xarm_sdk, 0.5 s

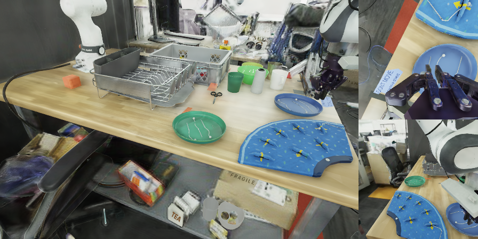R 573 -293 73, 2 1 -100, 35 94 1, 16. Camera 179 524 414, 75 -38 -54, -44 -90 2
arm.set_servo_cartesian([573.4, -292.8, 72.6, 179.2, 1.0, 159.3])
arm.set_gripper_position(152)

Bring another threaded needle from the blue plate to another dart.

arm.set_servo_cartesian([606.2, -305.2, 40.2, 180.1, 0.0, 150.6])
arm.set_gripper_position(156)
